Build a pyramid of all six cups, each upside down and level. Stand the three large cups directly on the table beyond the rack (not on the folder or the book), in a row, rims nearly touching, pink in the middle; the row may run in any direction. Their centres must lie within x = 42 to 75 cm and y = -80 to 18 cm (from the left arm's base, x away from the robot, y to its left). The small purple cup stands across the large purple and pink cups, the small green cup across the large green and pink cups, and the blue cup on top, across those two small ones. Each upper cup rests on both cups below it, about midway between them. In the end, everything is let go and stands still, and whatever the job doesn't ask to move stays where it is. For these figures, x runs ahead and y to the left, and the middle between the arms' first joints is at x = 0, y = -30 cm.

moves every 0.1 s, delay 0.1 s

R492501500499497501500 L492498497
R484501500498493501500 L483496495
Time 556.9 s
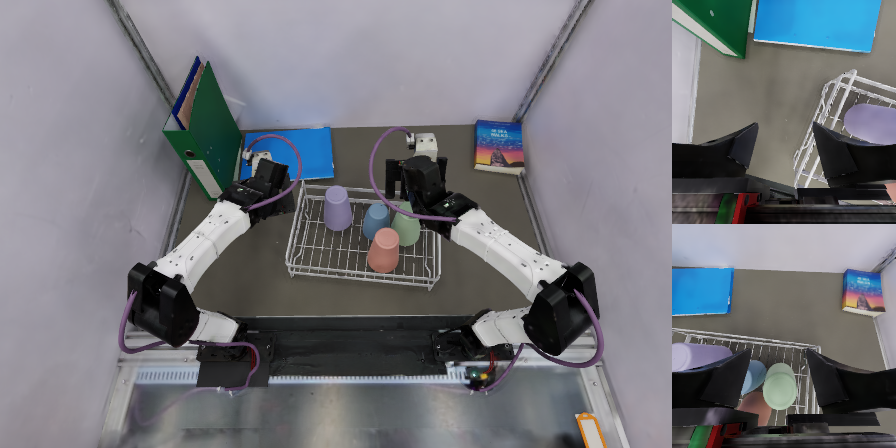C560 R540681384500544590600497501087 L445695375478573565597506525086

R469503501495488501500 L471494491
R457502502494483500500 L461488488
R459497502495484500500 L468485490
R455492502496482500500 L477486492502503500500
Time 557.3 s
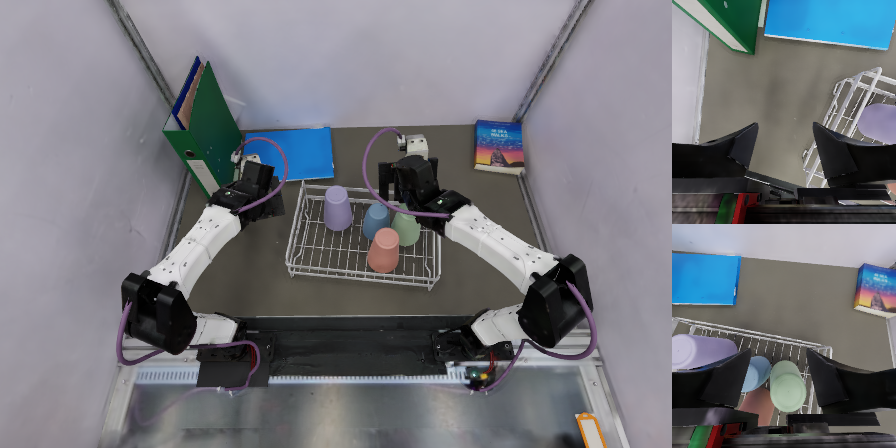C560 R533685384492549587599497510087 L437696373477574563596507527086

R454490501496481500500 L485491494501504500500
R457489502497483500500 L489496495500503500500
R453492500496481499500 L492497496
R452494499496480498500 L497495497
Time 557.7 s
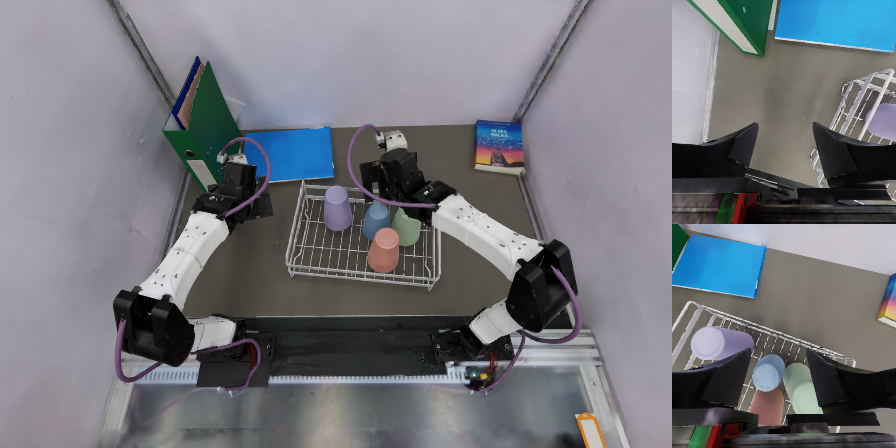C560 R522686385480554581597499525087 L431694371478574564596507526086

R458492500497482499500 L499495498
R455493499497480499500 L499495498
R454494498496479498500 L499495499
R457492499497481498500 L498494499
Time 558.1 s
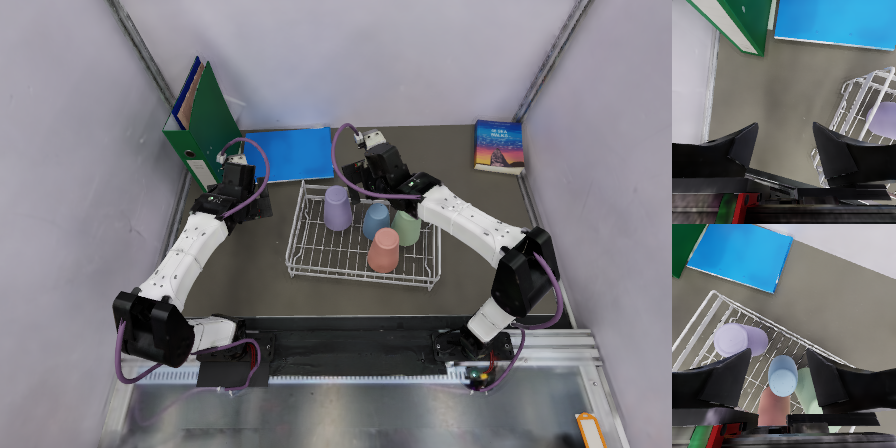C560 R511687386468560574592499540087 L431694371478574564597507525086

R458492498497482498500 L498495499
R463494496498484498500 L499496499
R466492497498485498500
R470492497499486499500
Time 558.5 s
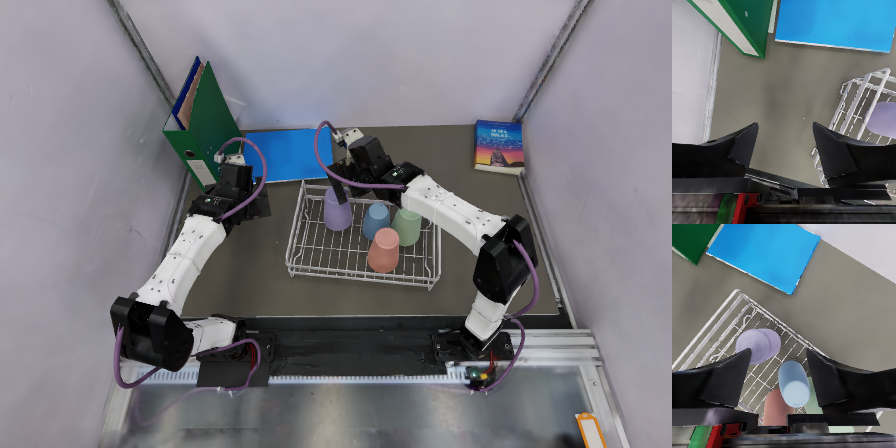C560 R500688386460564565585500553087 L431692371479573565597506525086

R477492497500489499500
R480492497501492500500
R481491498501494500500
R480490499502496501500
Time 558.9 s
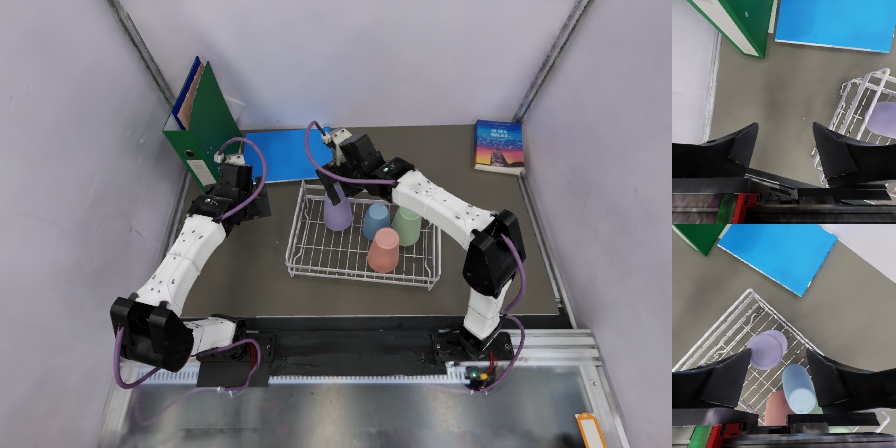C560 R496689386456566560581500559087 L431692371479573565597506525086

R481489500502496501500
R483490499502497501500
R483489500503498501500
R485489500503498501500
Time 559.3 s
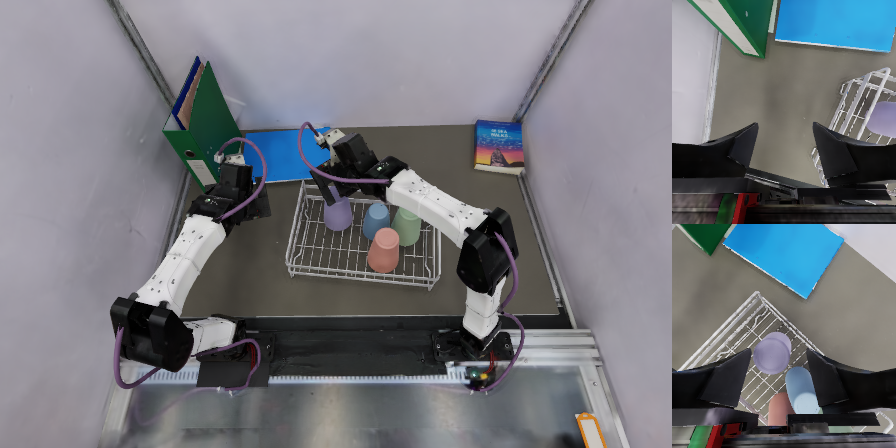C560 R492689386455567559579500561087 L431692371479573565597506525086

R487489500503498502500
R491489501502499502500
R492488502503499502500
R492488502503499502500
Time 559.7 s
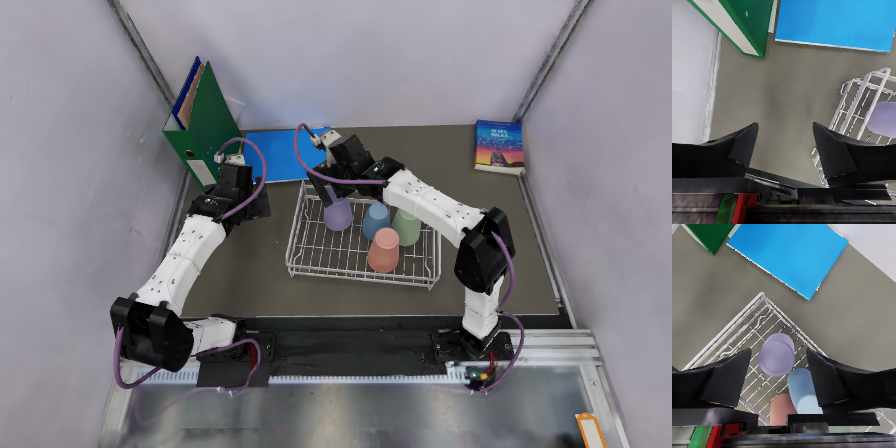C560 R490689385454567558578500562087 L431692371479573565597506525086

R492488502503499502500
R493490502
R495493501
R498498501
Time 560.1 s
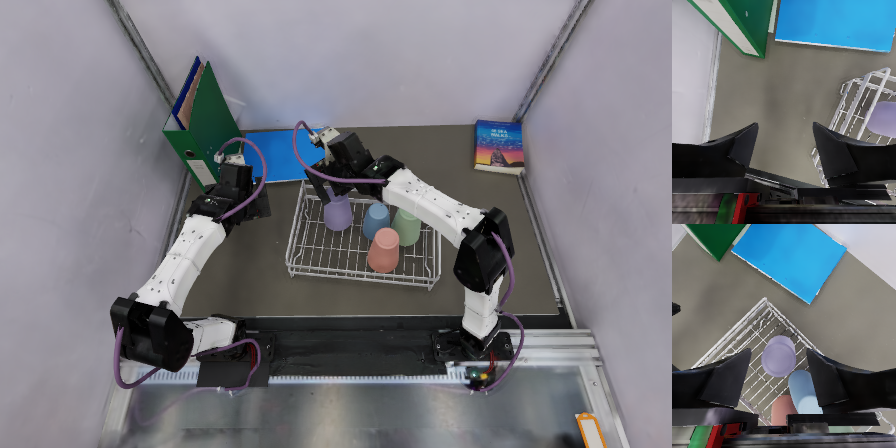C560 R489687386452565559578500563087 L431692371479573565597506525086

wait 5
R502505499
R503511496
R503520496
R504526495
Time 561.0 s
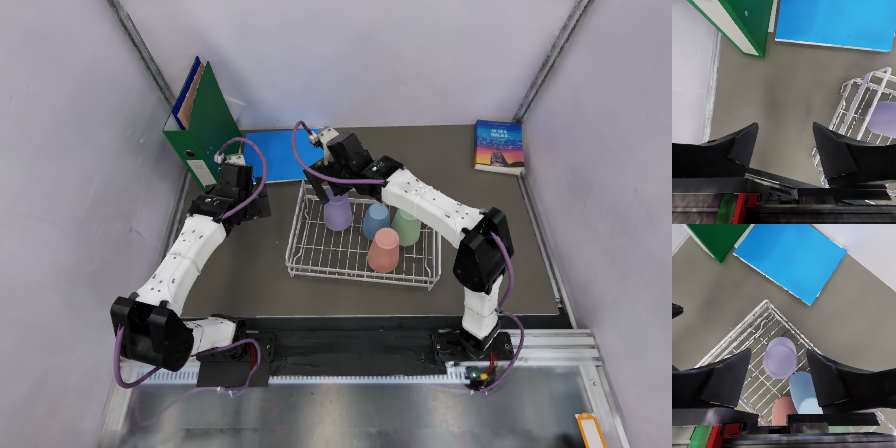C560 R488688386452565559578500563087 L431692371479573565597506525086

R504519496
R502510499
R501505500503500502500
R501504499503500502500
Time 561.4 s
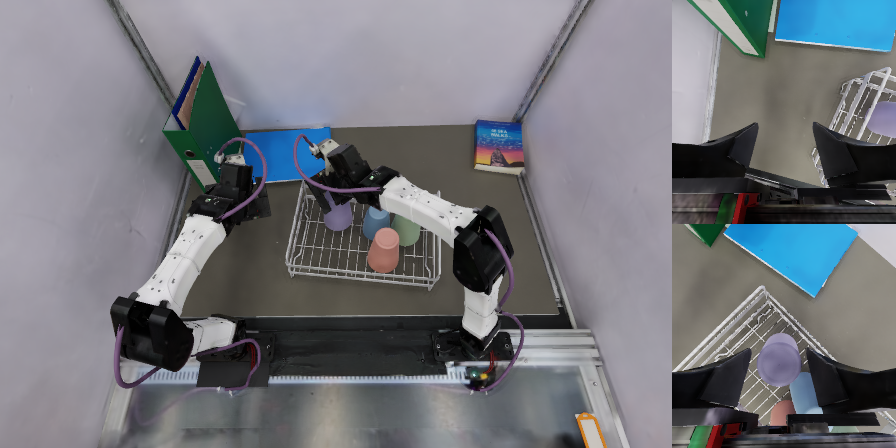C560 R489696385453567558578500563087 L431692371479573565597506525086

R502505499
R503504498
R503503498
R503504498
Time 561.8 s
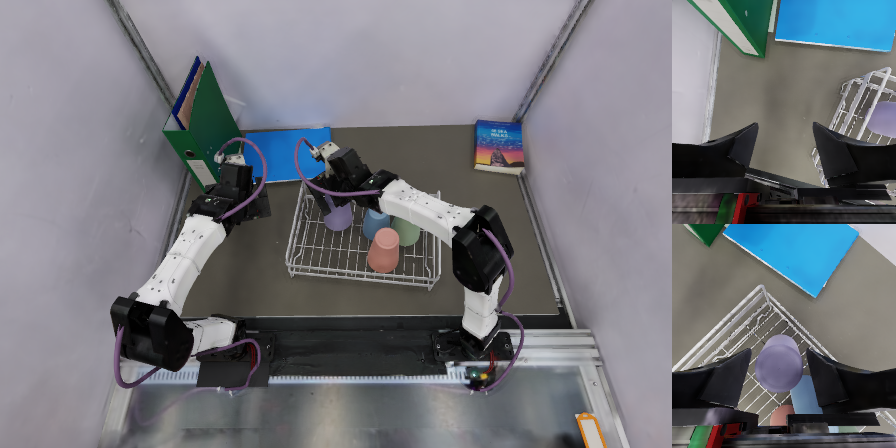C560 R488698385453566559578500563087 L431692371479573565597506525086

R504505497
R504505497
R504502497
R503499498
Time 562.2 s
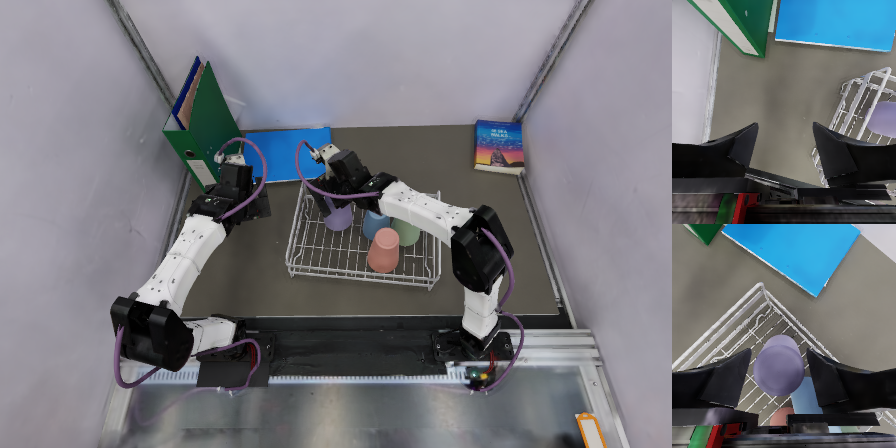C560 R488700385453566559578500563087 L431692371479573565597506525086

R504499497
R504500497
R504500497
R504498497
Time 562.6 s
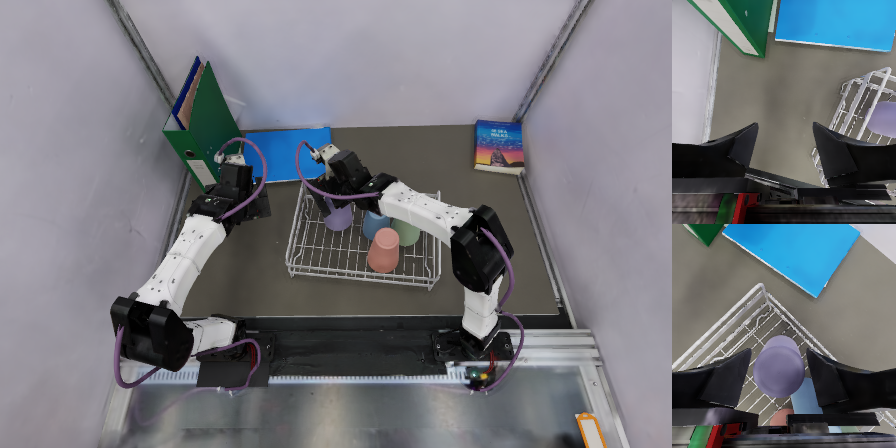C560 R488701385453566559578500563087 L431692371479573565597506525086

R503495498
R502492499
R501491500
R500493501
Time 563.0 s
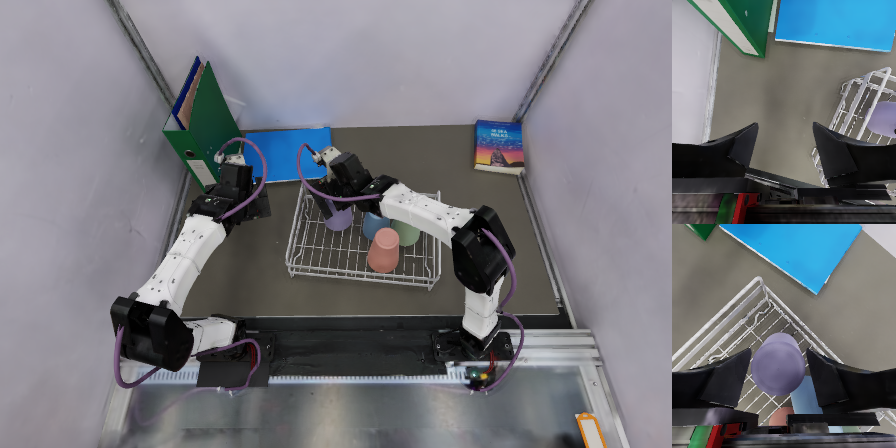C560 R489701384453566559578499563087 L431692371479573565597506525086

hold
hold
R500503500
R500502500
R500502500
R500502500
R500502500
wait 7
R500502500499500500460
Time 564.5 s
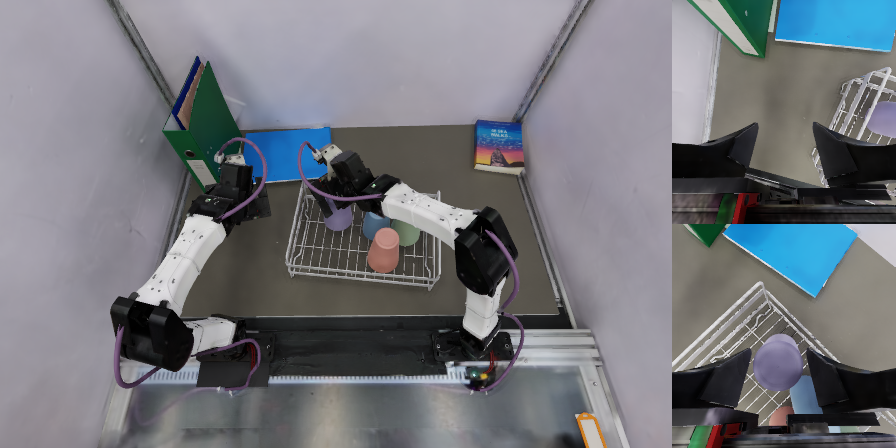C560 R489699384452564560578499563087 L431692371479573565597506525086

R500502500499500500460
R500502500499500500465
R500502500499500500473
R500502500499500500473
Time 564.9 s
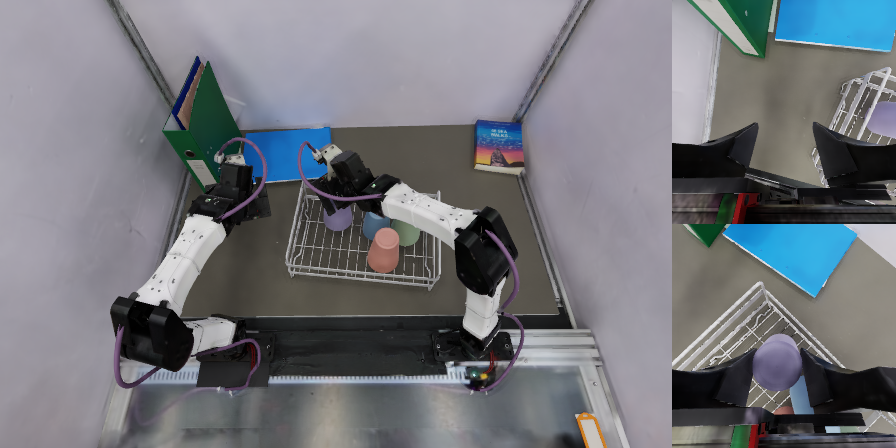C560 R489699384452564560578499563068 L431692371479573565597506525086

R500502500499500500473
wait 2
R500496500
R500491500
R499482500
R498473501
R498461502
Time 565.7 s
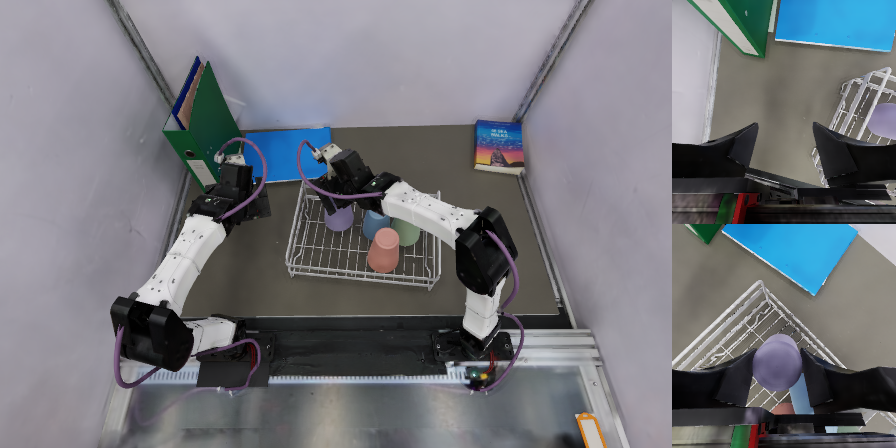C560 R490698384453566559578499563068 L431692371479573565597506525086

R498453501
R499444500
R500438498
R501438496
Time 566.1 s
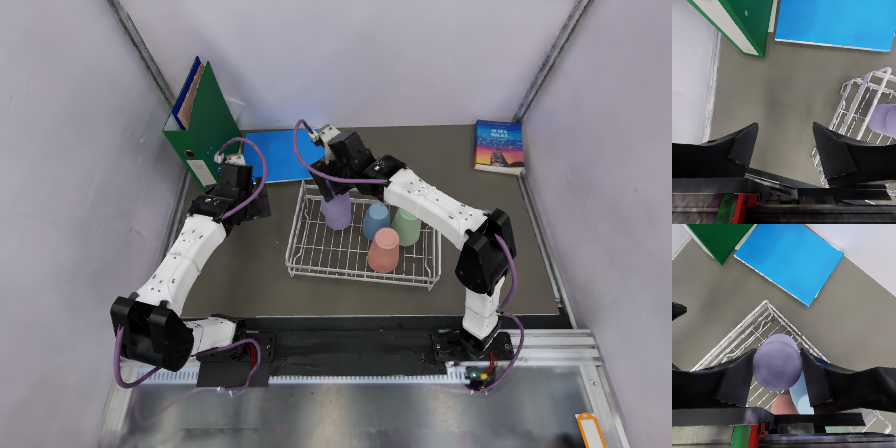C560 R488682386452563560578499563068 L431692371479573565597506525086

R503441494498500498490
R517462499496501497490
R531482505495501495490
R533501505494501494490
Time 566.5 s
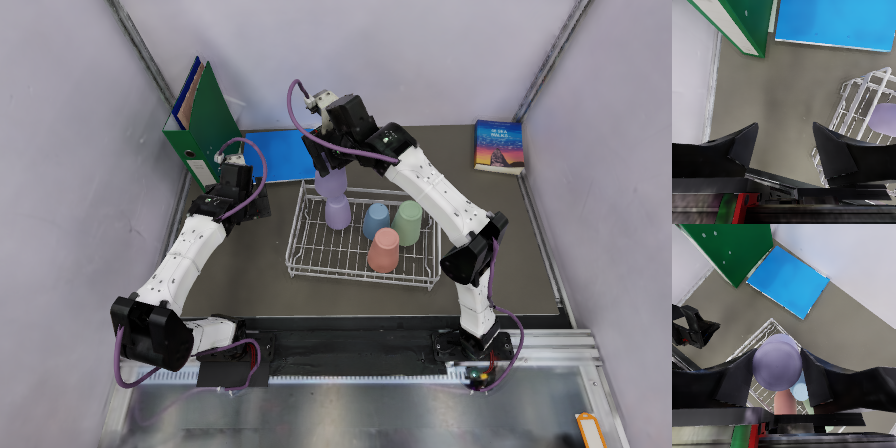C560 R488661387450560562578500563068 L431692371479573565597506525086

R537509513495501495490
R536510518
R536511521
R528507515
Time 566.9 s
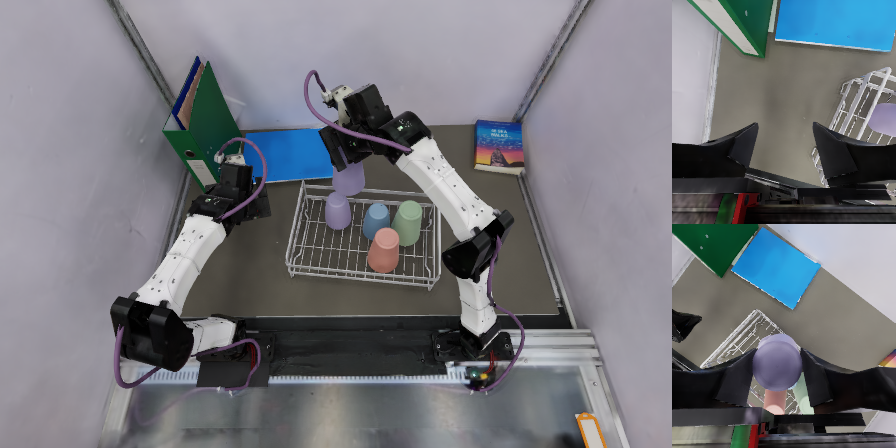C560 R499664392456567560580499560068 L431692371479573565597506525086

R528497516504497503490
R527486517508497506490
R530486519508496506490
R524484517508497506490
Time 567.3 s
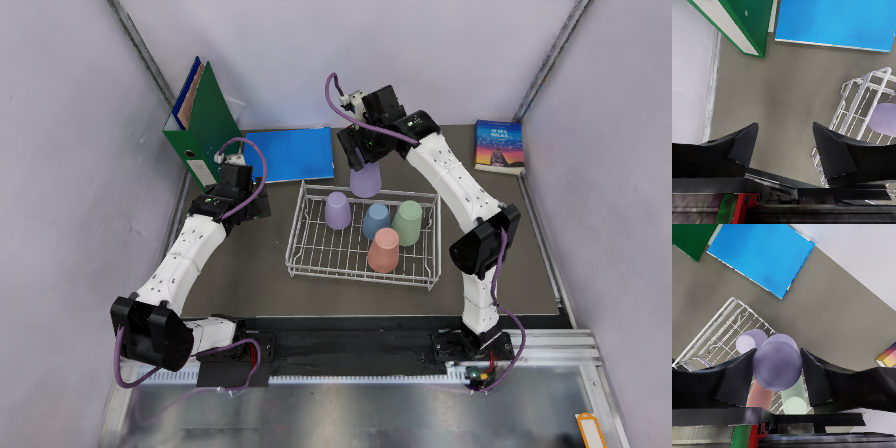C560 R510673397459572556581500559068 L431692371479573565597506525086

R525487520508497506490
R525492519508497505490
R528496520507496505490
R521491516508496504490
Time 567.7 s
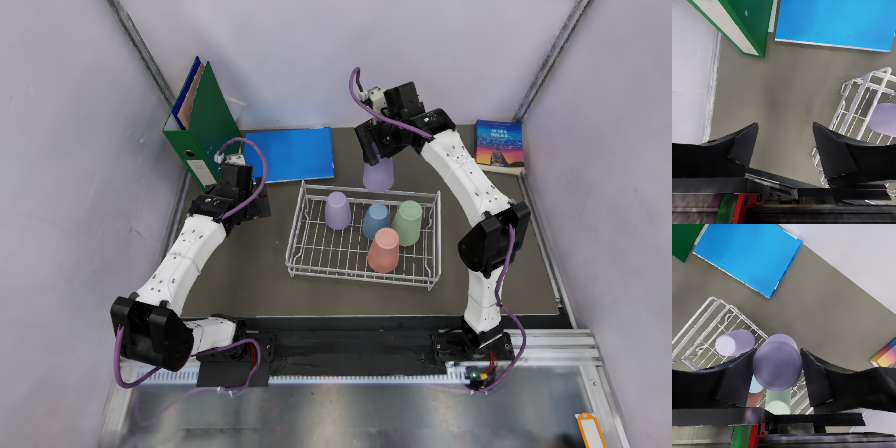C560 R520676403458571557581501558068 L431692371479573565597506525086

R523490519508497504490
R523493521508497504490
R526499523507496504490
R519501518506496504490
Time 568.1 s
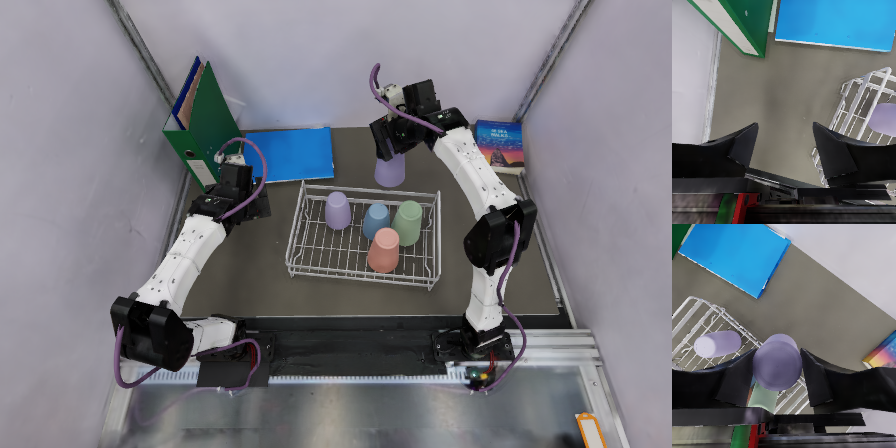C560 R528678409458569559582501557068 L431692371479573565597506525086

R522507521505497503490
R520513523505496502490
R522519527504496502490
R515519522503496502490
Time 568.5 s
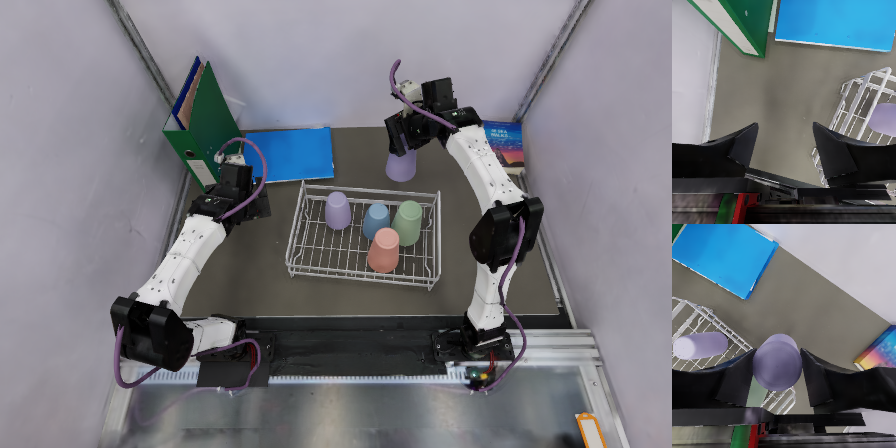C560 R537680414458567561582500557068 L431692371479573565597506525086

R518523524502497502490
R518524524503497502490
R520525528504497502490
R514521523504496502490
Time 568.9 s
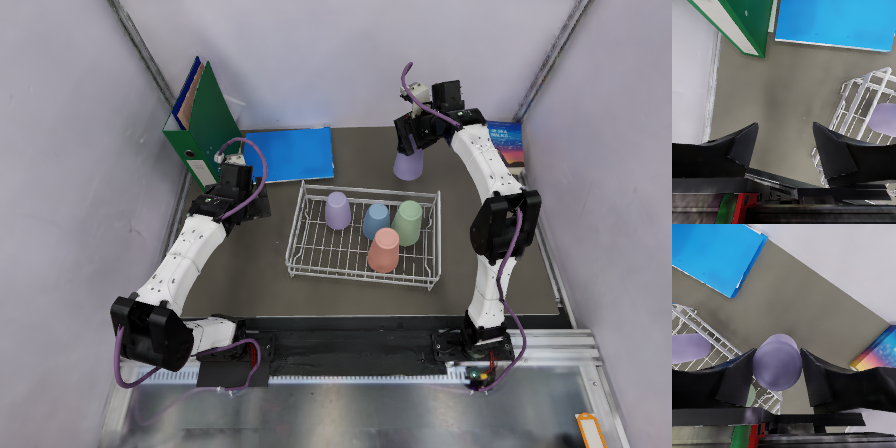C560 R544687421458567561583501556068 L431692371479573565597506525086

R514524524503497502490
R512526525504497502490
R511527527504497502490
R507520523504497502490
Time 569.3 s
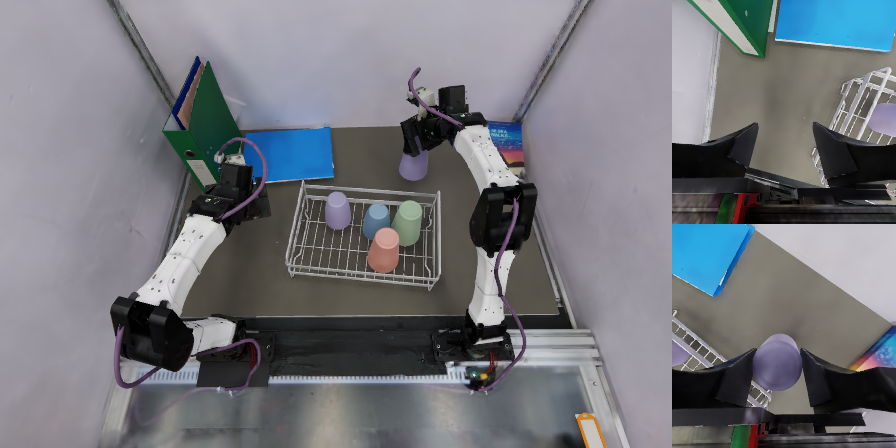C560 R550696427458568560583501556068 L431692371479573565597506525086

R505517521504497502490
R500510519506497503490
R498505520507497503490
R498502519508497503490
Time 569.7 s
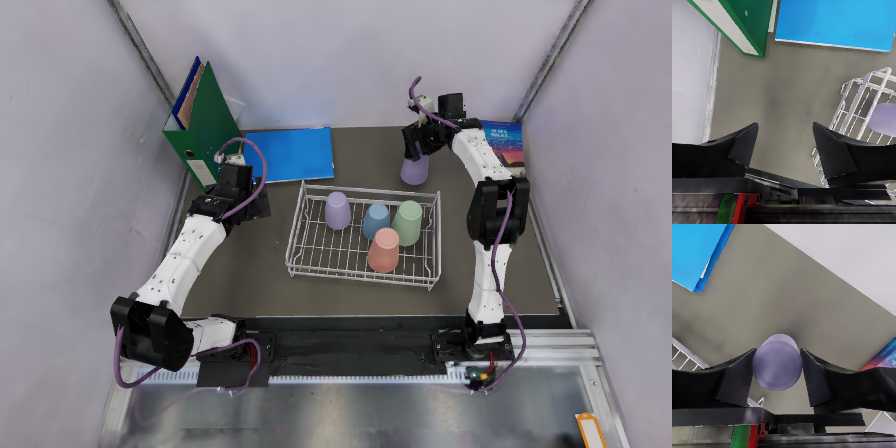C560 R552706430458570559583502556068 L431692371479573565597506525086

R498502517506497502490
R497501515506497502490
R497500513506497502490
R497498513506498502490
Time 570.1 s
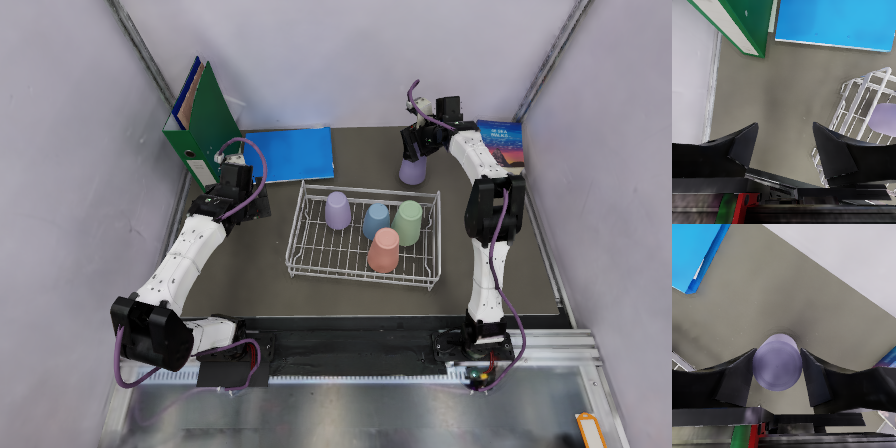C560 R552710433458569559583502556068 L431692371479573565597506525086

R497495512506498502490
R496497511505498502490
R496500511505498502490
R496498510505498502490
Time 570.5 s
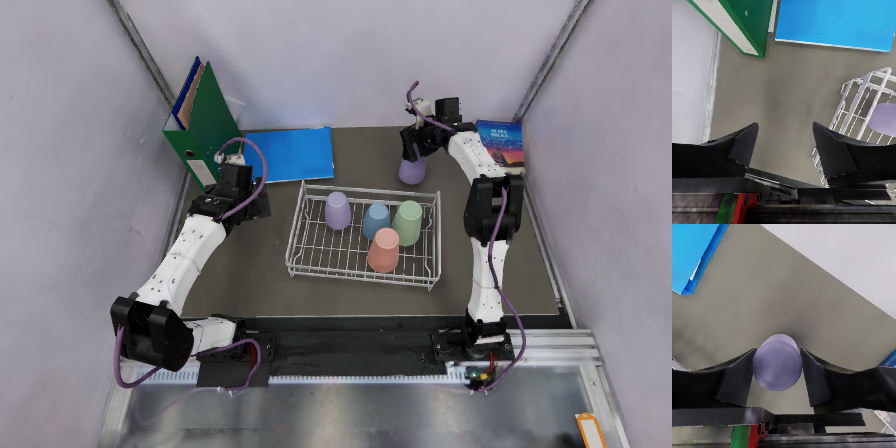C560 R552711434458568560583501556068 L431692371479573565597506525086

R497498509504498502490
R498498507504498502490
R498498506503498502490
R498497506503498502490
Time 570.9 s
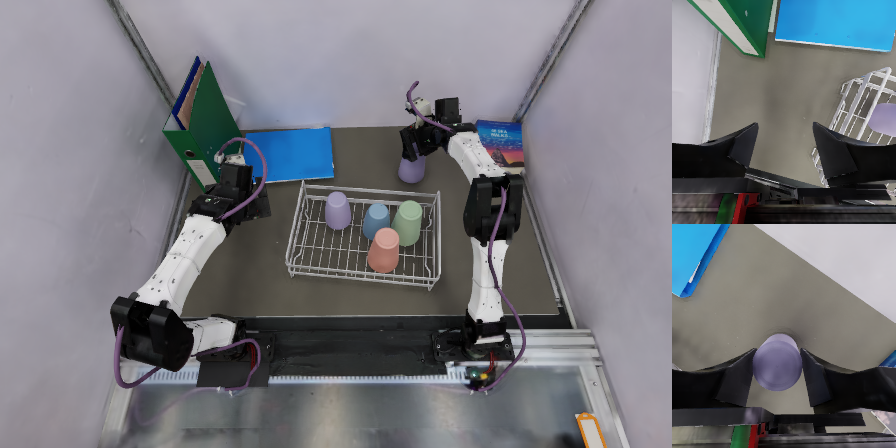C560 R552711435458567561583501556068 L431692371479573565597506525086

R498498506503498502490
R498497505503498502490
R498497504502499501490
R498498502
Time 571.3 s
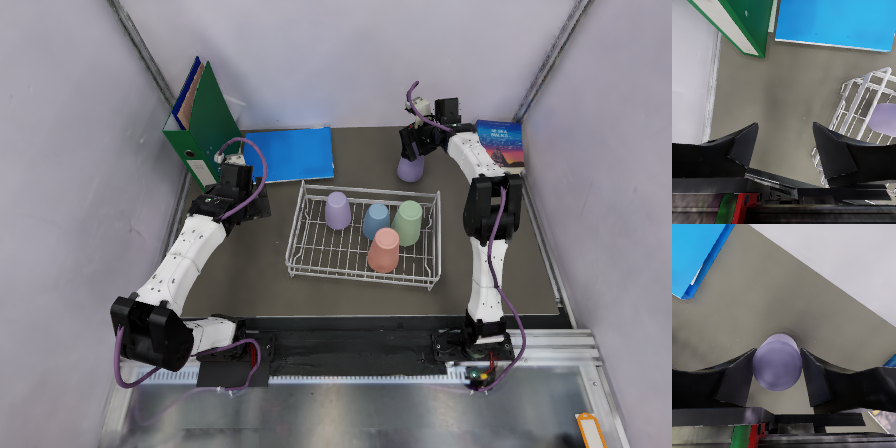C560 R551711436456566561582501557068 L431692371479573565597506525086

R499497501
R500497501
R501498501
R500498501
R501498500
R500498500
R500498500
R500498500
R501498500
R501498500
R501498500
hold
R500498500
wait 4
R500498500500500500519
R501499500500500500519
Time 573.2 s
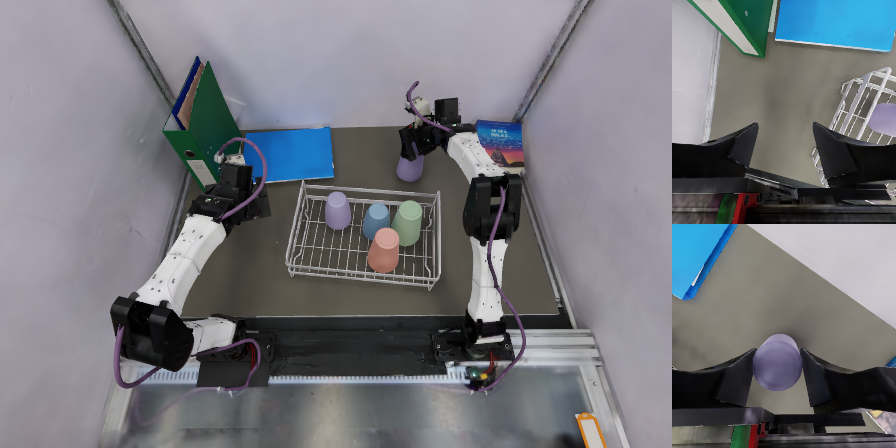C560 R551711436456565561582501558068 L431692371479573565597506525086

R501498500500500500518
hold
R500502498
R500502498
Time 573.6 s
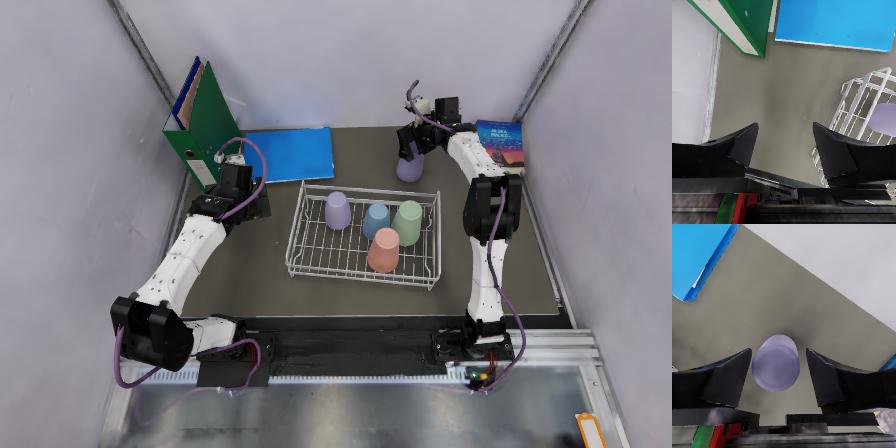C560 R551710437456565562582500558086 L431692371479573565597506525086

R500502498
R504496493
R508490487
R515478473
R521467459
R518460450
R510459450501498501500
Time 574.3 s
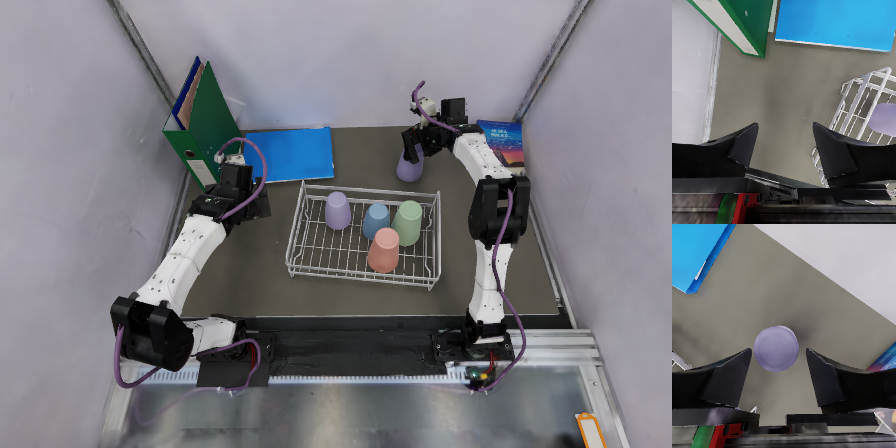C560 R555706431457566562582500557086 L431692371479573565597506525086

R502469450
R499487460497498501500
R494497459495498501500
R490499457495498500500
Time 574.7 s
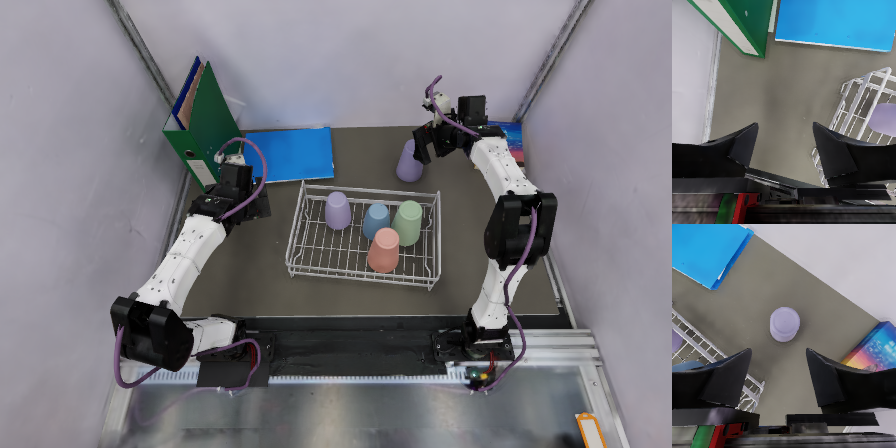C560 R557693420456562565582498557086 L431692371479573565597506525086

R486498449495498500500
R486493458497498500500
R483490459
R482494458497500500500
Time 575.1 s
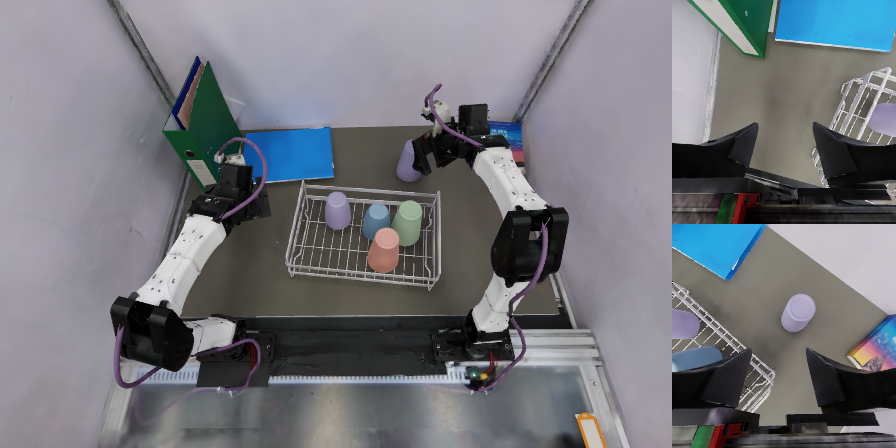C560 R555689409454562563580498560086 L431692371479573565597506525086

R481502452495501500500
R484503460495501500500
R484502461495502500500
R484504461495503500500
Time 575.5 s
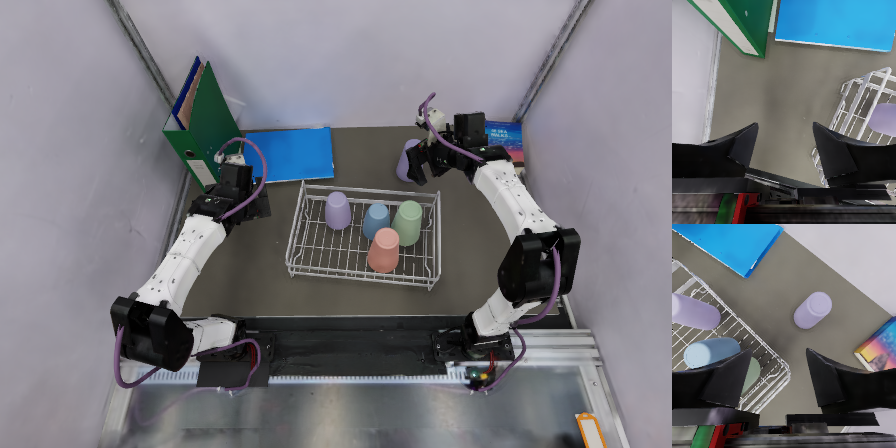C560 R549685398452561563578498562086 L431692371479573565597506525086

R480508454493503500500
R484508461494503500500
R485506462495504499500
R485509461494505499500
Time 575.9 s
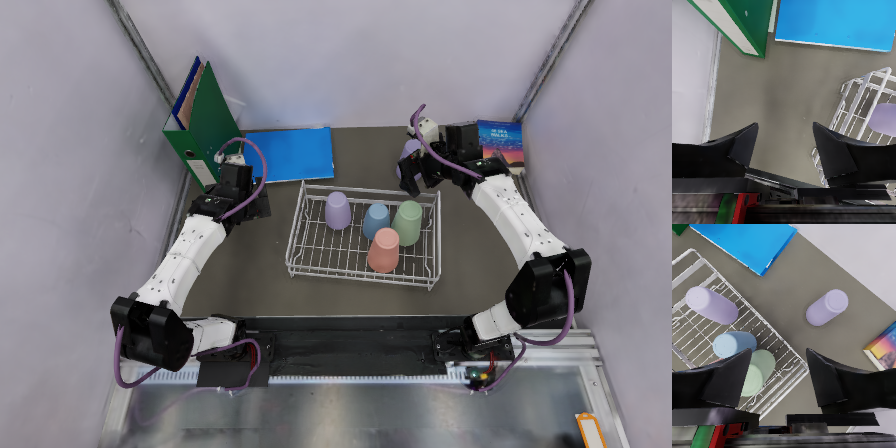C560 R542682387450561562577498564086 L431692371479573565597506525086

R481512456493504499500
R485511463494504499500
R487511464494505499500
R486513463494506498500
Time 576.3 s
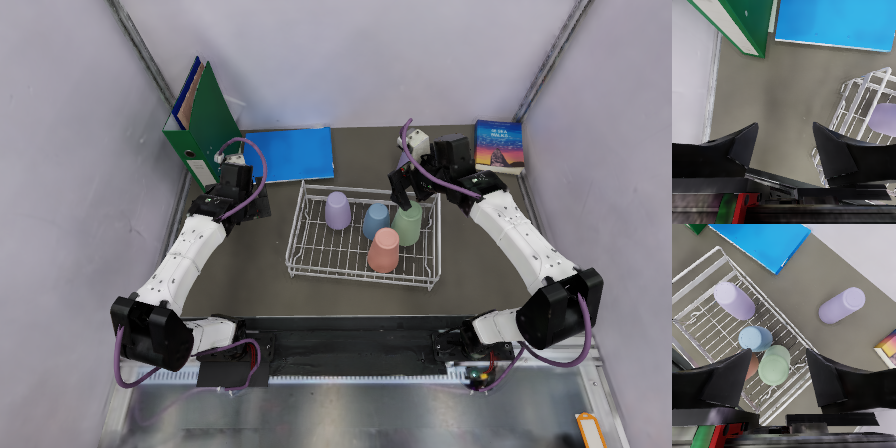C560 R535680377449561561576498565086 L431692371479573565597506525086

R482515458494505498500
R487515465494505498500
R490514468495506498500
R493515472495507497500
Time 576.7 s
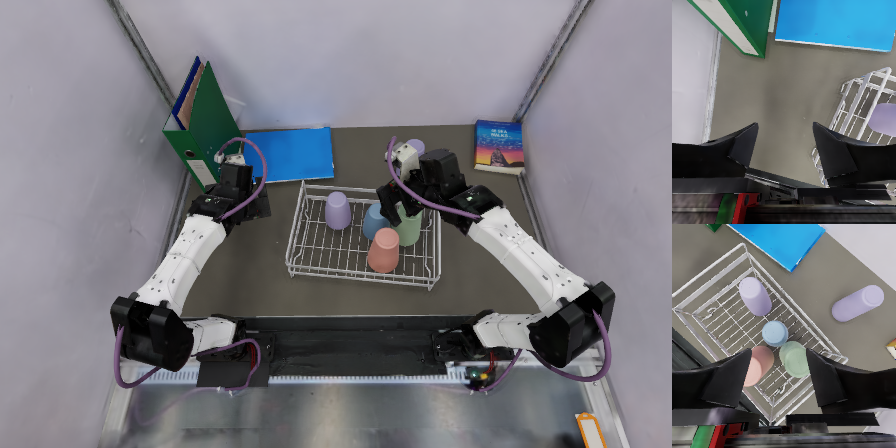C560 R528679366447561560575499567086 L431692371479573565597506525086

R492518471495506497500
R493517473495506497500
R499516480495507497500
R501516484495507497500
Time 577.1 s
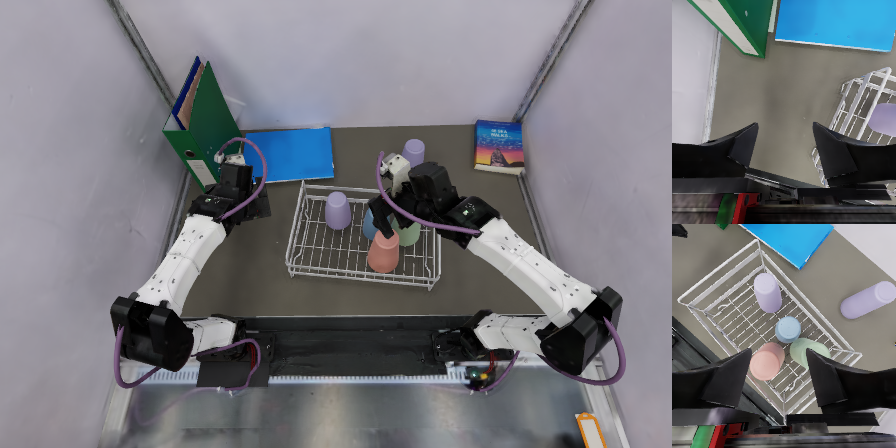C560 R523679358447561559574499567086 L431692371479573565597506525086

R502517486496506497500
R503518486496506497500
R503517487496505497500
R503516488496505497500
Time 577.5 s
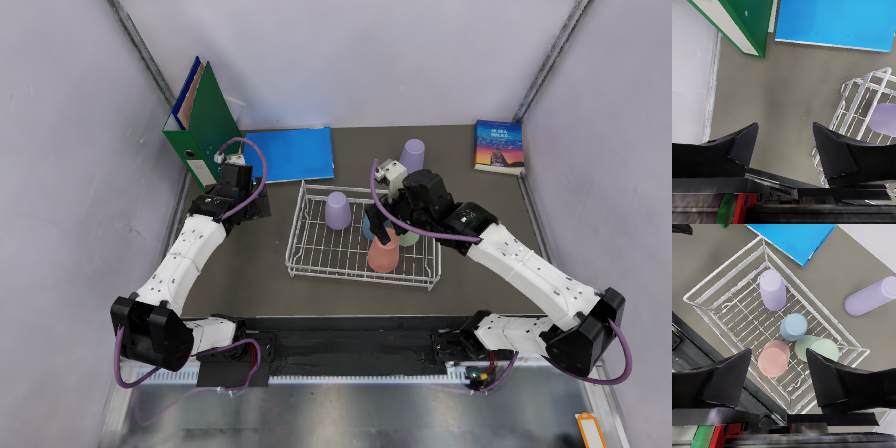C560 R521680355448562559575500566086 L431692371479573565597506525086

R503516489496505497500
R502516488496505497500
R504516491497505496500
R506516493497505496500
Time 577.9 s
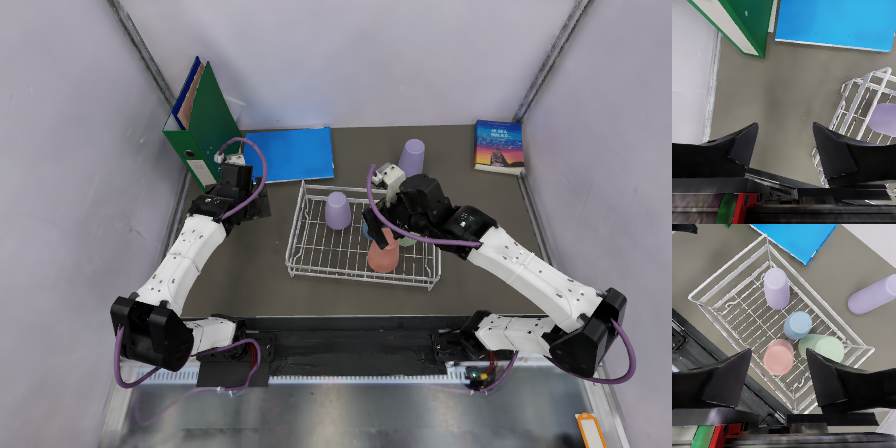C560 R520680352448562559575500566086 L431692371479573565597506525086

R507516496497505496500
R507516496497505497500
R507516496497504497500
R507516496497504497500
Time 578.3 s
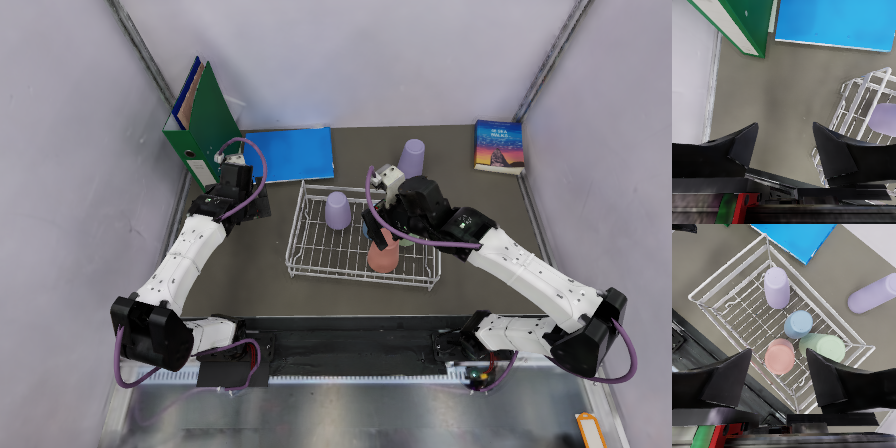C560 R520680352449562560576500565086 L431692371479573565597506525086

R505512497497503497500
R503506499498502498500
R501503500
hold
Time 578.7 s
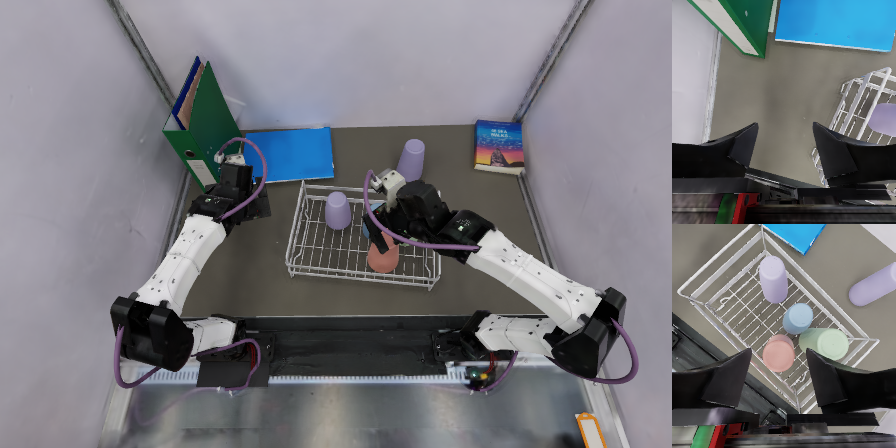C560 R521683351452564560578499563086 L431692371479573565597506525086

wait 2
R498508500
R497515500
R497524500
R496525502
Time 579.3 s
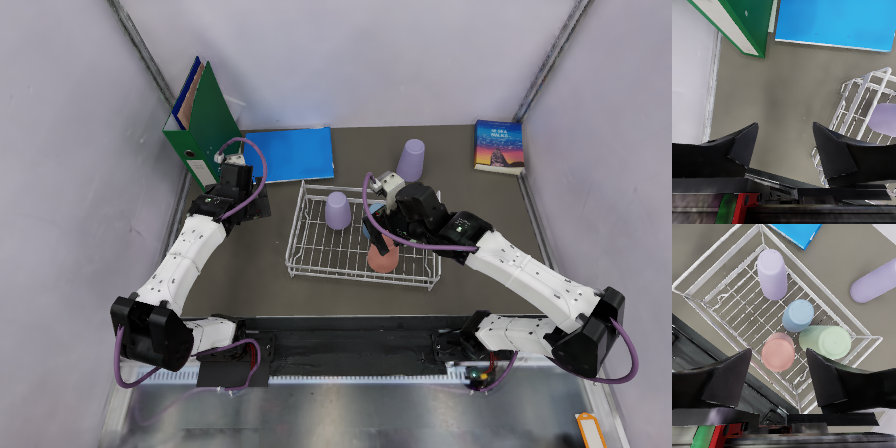C560 R522687350454566559578499563086 L431692371479573565597506525086

R495518504503500503500
R494511506504500504500
R493505507505500505500
R493501507505500505500
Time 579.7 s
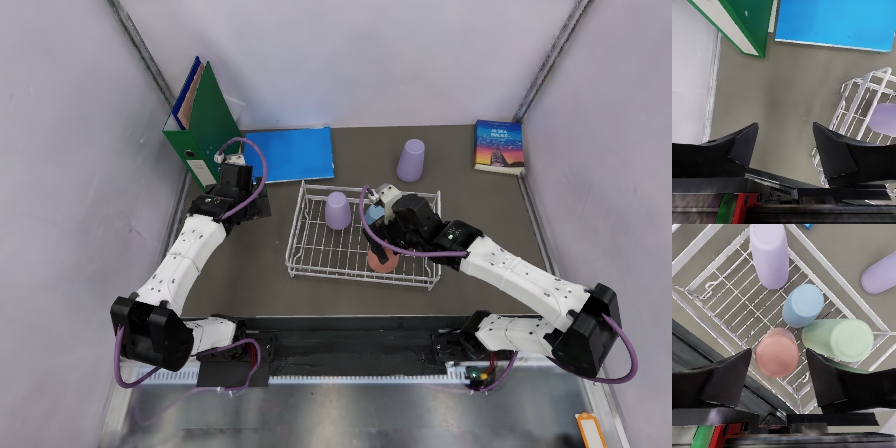C560 R523696349455569557578499563086 L431692371479573565597506525086

R494500506504500504500
R494498506504500504500
R495499505504500504500
R495501505503500503500
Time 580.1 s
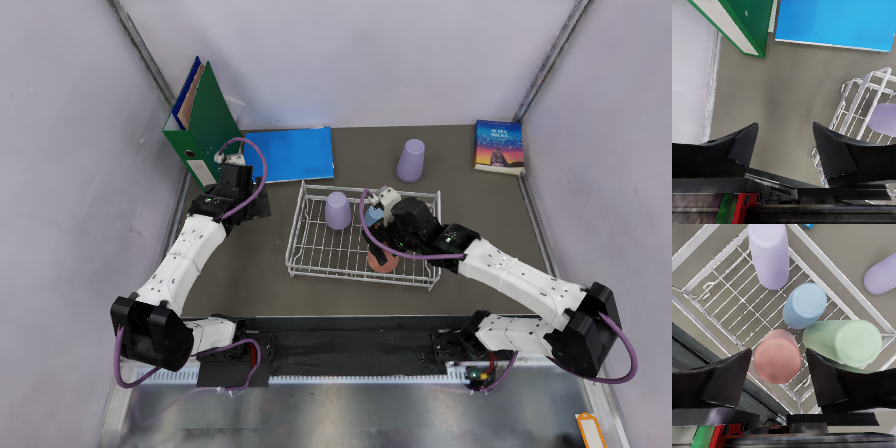C560 R522698349454568558578499563086 L431692371479573565597506525086

R496502504503500503500
R496498505503500503500
R496497505503500503500
R496495505503500503500
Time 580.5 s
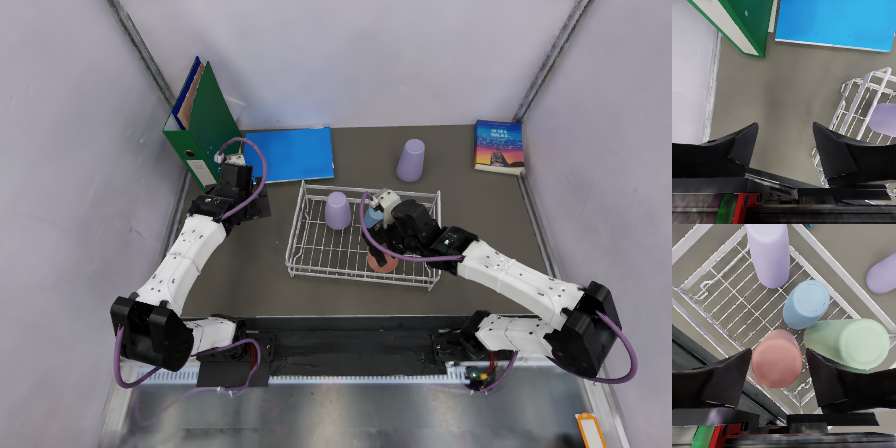C560 R522700349454568558578499563086 L431692371479573565597506525086

R496495504503500503500
R496496504503500503500
R497496504503500503500
R497496503502500502500
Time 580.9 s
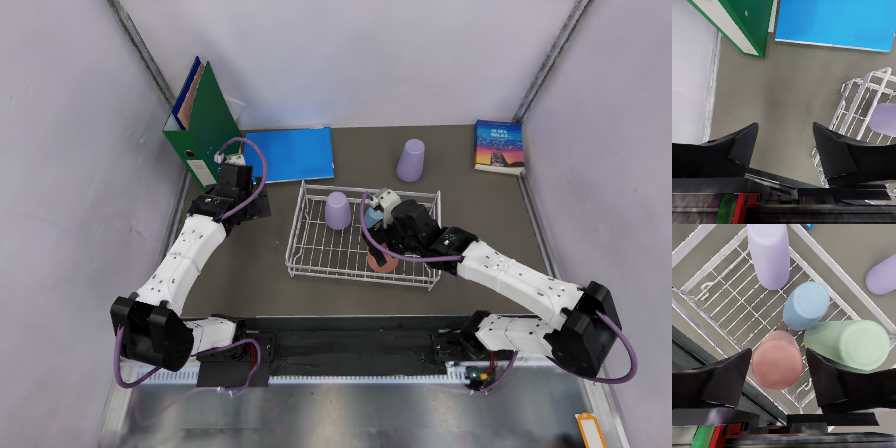C560 R522700350454567558578499563086 L431692371479573565597506525086

R498495502
R499496502
R499496501
R499497501
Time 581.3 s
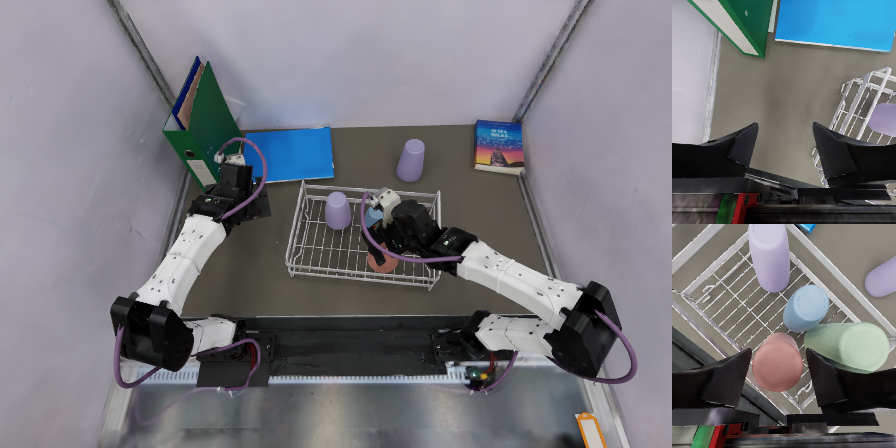C560 R521700350453565559578499563086 L431692371479573565597506525086

R500497500
R500497501
R500497500
R500498500
R500498501
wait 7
R500499500500499500460
R500500500500499500460
R500500499500499500465
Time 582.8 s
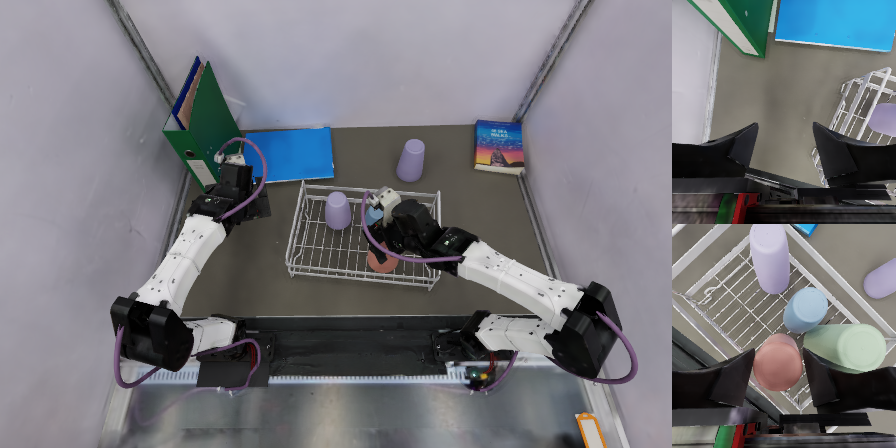C560 R521699351453565560578499563072 L431692371479573565597506525086

R499500499500499500474
R499500499500499500474
R500500499500499500474
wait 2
R500493499
R500485499
R500466500
